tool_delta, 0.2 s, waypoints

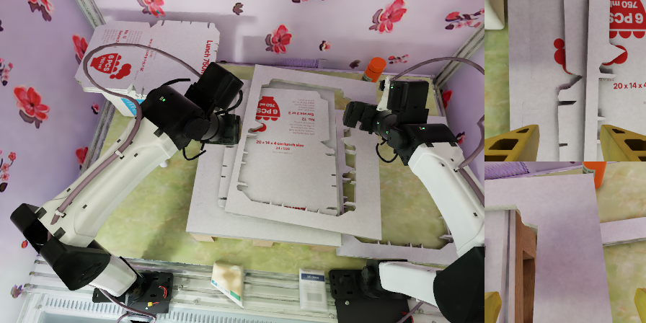R 325 614 410, 9 71 70, 98 6 -19, 92. L -54 557 335, 17 88 45, 98 -12 -14, 40. Camera 803, -1 91 41, 100 2 0

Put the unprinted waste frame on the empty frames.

R490502500497494493501 L500500500500500500499
